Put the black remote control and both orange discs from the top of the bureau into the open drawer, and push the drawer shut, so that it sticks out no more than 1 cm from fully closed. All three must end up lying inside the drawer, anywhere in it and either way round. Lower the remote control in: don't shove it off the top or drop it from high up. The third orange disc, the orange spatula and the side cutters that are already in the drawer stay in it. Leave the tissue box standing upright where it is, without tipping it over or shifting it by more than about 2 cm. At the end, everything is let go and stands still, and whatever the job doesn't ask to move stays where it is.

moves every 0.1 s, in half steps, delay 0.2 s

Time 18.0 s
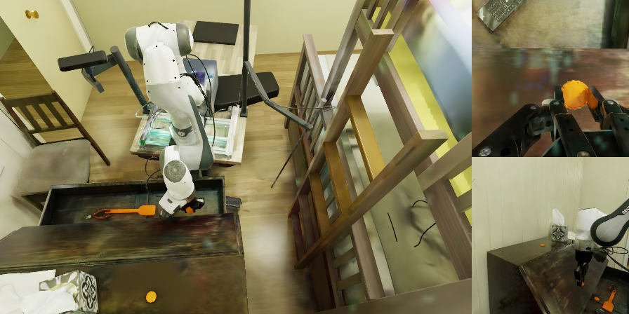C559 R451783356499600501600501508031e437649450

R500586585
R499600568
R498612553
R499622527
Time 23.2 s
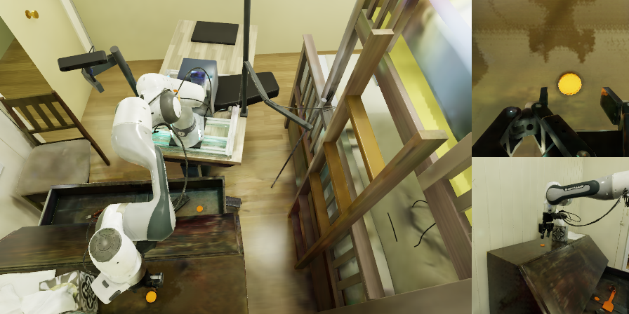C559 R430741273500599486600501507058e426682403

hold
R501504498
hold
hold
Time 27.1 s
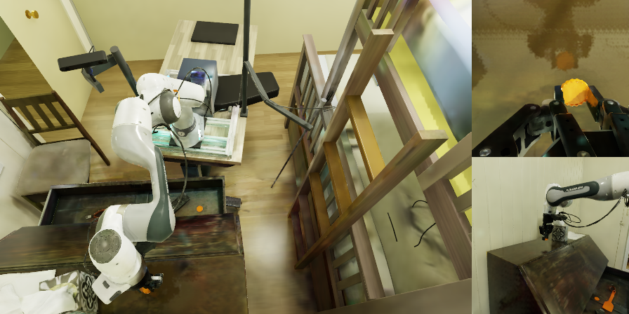C559 R430743275501599486600500507031e426681404

hold
R484500526
R470500553
R449498588
R444498604
R440508611
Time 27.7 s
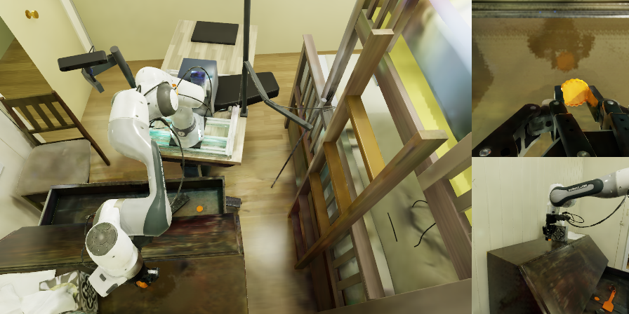C559 R425743281501599487600500507031e424674410

R440514611
R439528610500500500490
R440538609
R442554603503500500490
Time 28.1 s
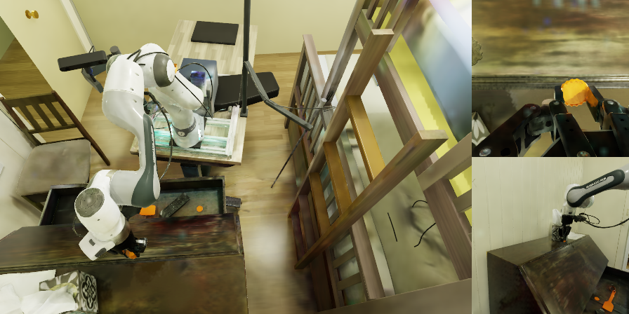C559 R412744304501599487600500507031e423658429

R445562600
R446566592503500500490
R444568594
R446566595503500500490
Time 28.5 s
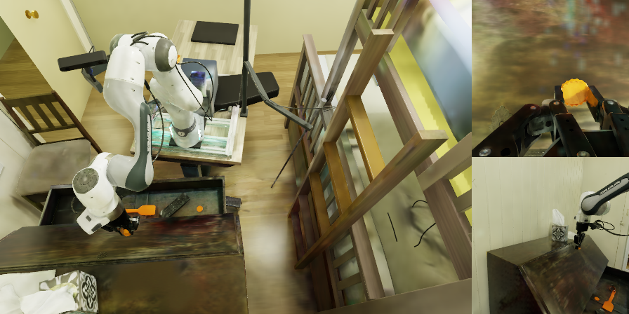C559 R399756325500600490600500507031e424652442

R446566595
R447564594503500500490
R446566592503500500490
R444566594504502501490
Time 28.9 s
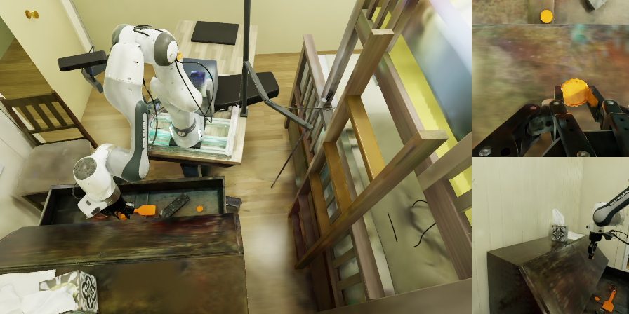C559 R388770345500600493600500508031e424650448

R444566594
R444566594502500501490
R444564594502500501490
R444568591504500501490
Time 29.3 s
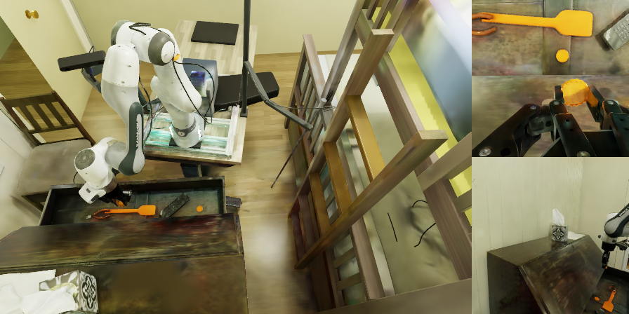C559 R376785365500600496600500507031e422650450

R445574590
R452590575502500501490
R460602562
R475618537502500501490
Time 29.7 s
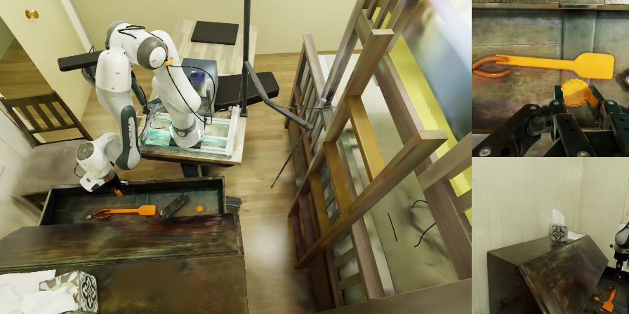C559 R365800384500600499600500507031e415652447

R484624520
R492622504
R493616499
R493588499
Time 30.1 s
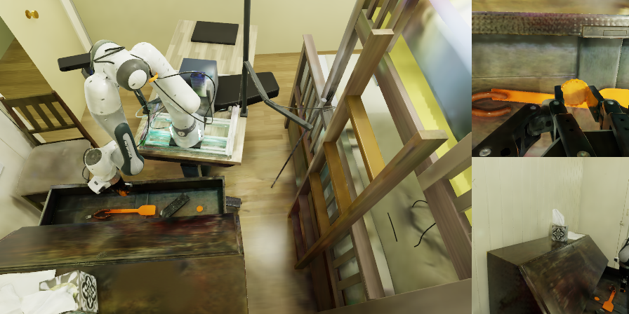C559 R361825391500600500600500508031e401663434

R494564501
R494536501
R496526502
R495514503502502501528
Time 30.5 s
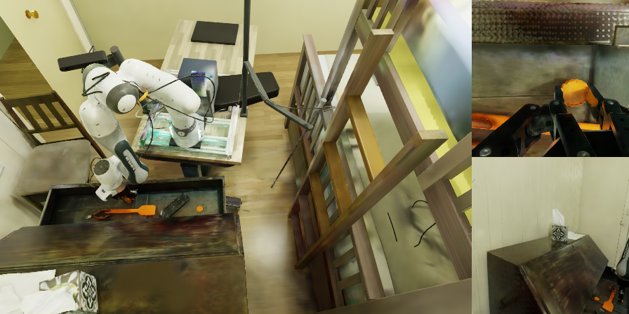C559 R361842391500600500600500508031e391676424

R495504503502502501528
R495498503499500502528
R497498503499500502520
R498498506500502500510
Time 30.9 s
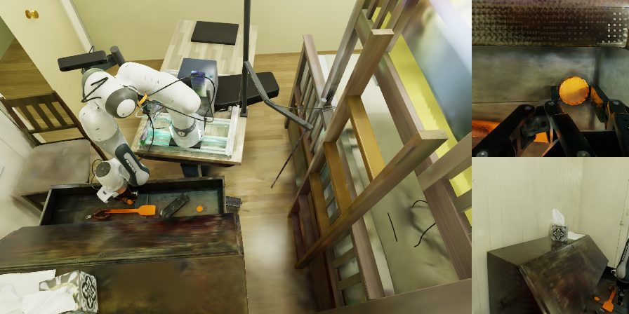C559 R361845391500600500600500508043e389679422

hold
hold
hold
hold
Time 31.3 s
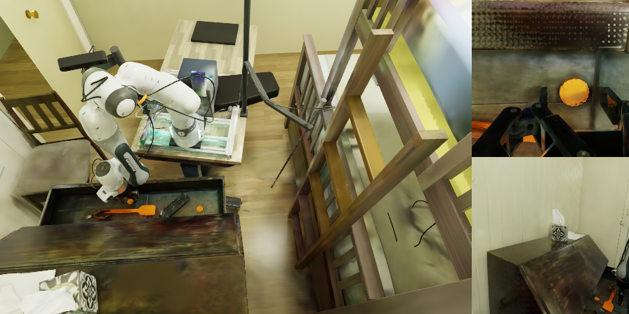C559 R361845391500600500600500507058e390678422

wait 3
R500474500
R500446500
R502406501
R503390503
R500386513500498500494
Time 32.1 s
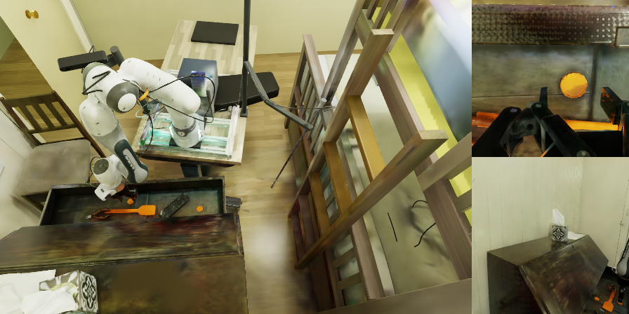C559 R360838391499600500600501507058e393673426

R498390524500498500494
R488422562497500503473
R480450592496500505478
R474496611495500506460
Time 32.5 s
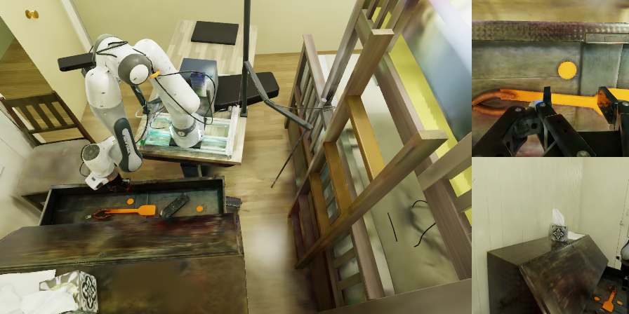C559 R359815395499600499600501508051e404657441

R474516602497500507470
R483548569496500505471
R487568541497500503482
R491582514499500502492
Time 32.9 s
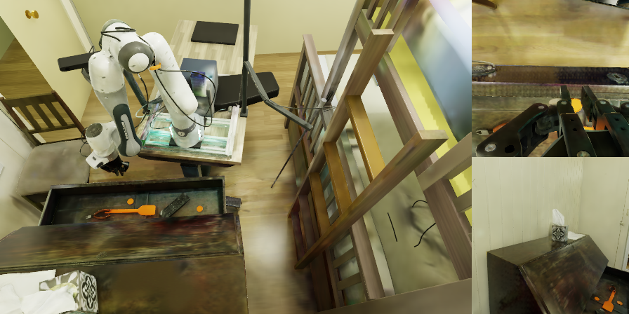C559 R354814416495600497600506507013e405654450

R494580501
R497562495
R497550497
R498524499
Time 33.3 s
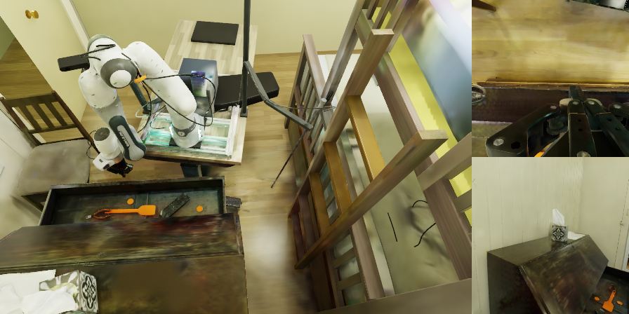C559 R353829420494600496600507507000e391663443

R500506497
R500496497
hold
hold
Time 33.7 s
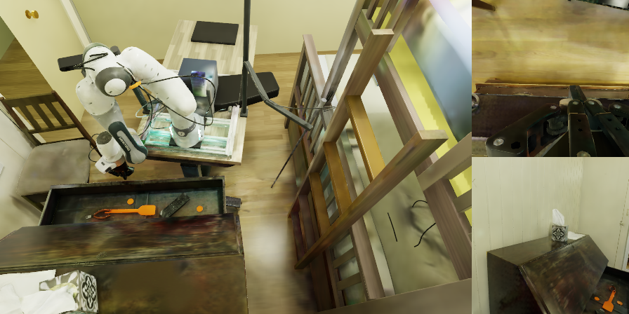C559 R353834420493600496600507507000e386668440

hold
hold
R500498484499500502500
R501498470497500503500
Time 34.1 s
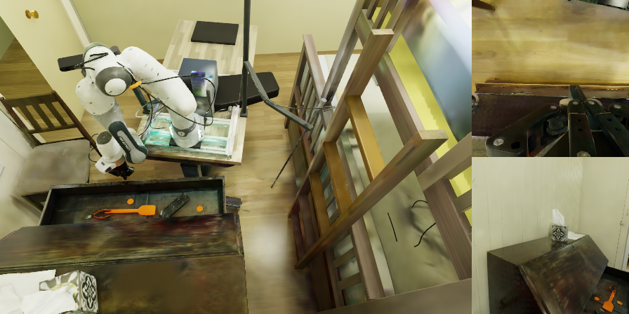C559 R353834420493600496600507507000e387668440

R504498457495500503500
R504500460495500503500
R502502450493500505500
R502502427489498507500
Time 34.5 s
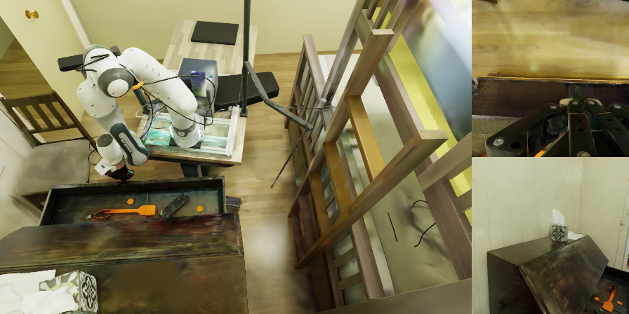C559 R353833414492599494599509507000e388669437

R504502406485498509500
R506502404485498506500
R505502414488498506500
R506502417488498506500
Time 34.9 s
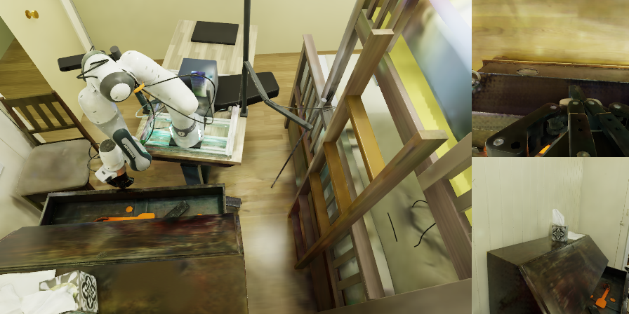C559 R354833400487598487599514507000e388671433

R507502413483498505500
R506502410480498502500
R507502413480498499500
R507502415478496498500
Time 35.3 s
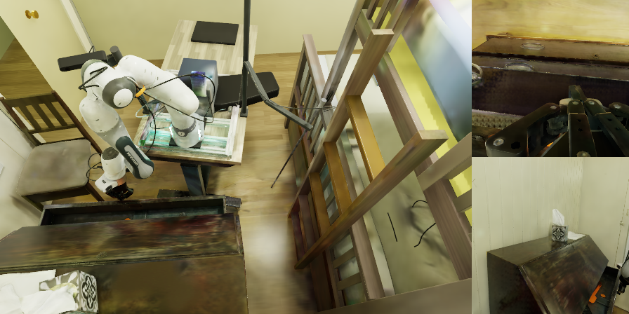C559 R355833384484596477598518507000e388675428

R507500413477496497500
R508500411475496495500
R508500424480496496500
R507500434484496497500
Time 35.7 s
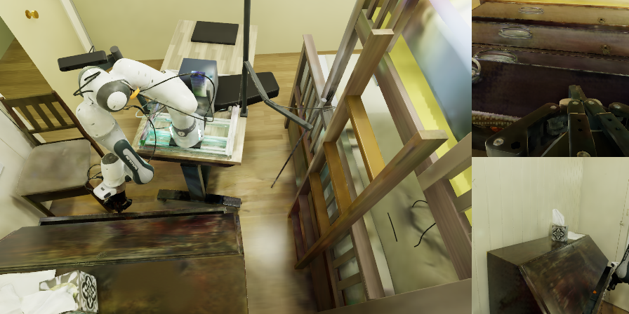C559 R356834368486592463598518507000e382680428

R505500453491498498500
R503500464
R504500473
R503500474
